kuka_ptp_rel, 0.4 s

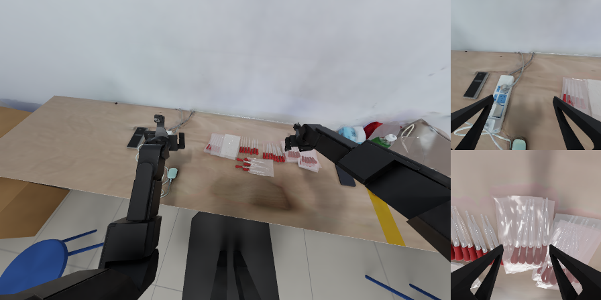R joints -36 34 53 -57 -60 -16 66, 571 -343 34, 0 0 -100, -3 -100 0, 77. L joints -2 -10 2 105 2 0 -47, 552 274 197, 84 9 -54, 3 -99 -13, 99. Torso joints 16. Base. Camera 219 25 643, 50 1 -87, 1 -100 -1

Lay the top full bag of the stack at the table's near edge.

R: PTP_REL {A1 0.34, A2 0.00, A3 0.00, A4 0.01, A5 0.00, A6 0.05, A7 -0.02}
R: GRIP(79.6)
